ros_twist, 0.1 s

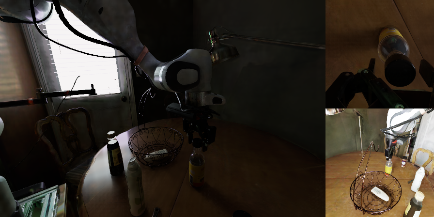R 584 -86 179, 0 -1 -100, -1 100 -1, 69. Camera 233 -406 466, 51 82 -27, 84 -54 -5

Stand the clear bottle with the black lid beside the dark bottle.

twist: {linear: {x: 0.000, y: 0.000, z: 0.000}, angular: {x: 0.00, y: 0.00, z: 0.00}}
gripper: {position: 0.029}
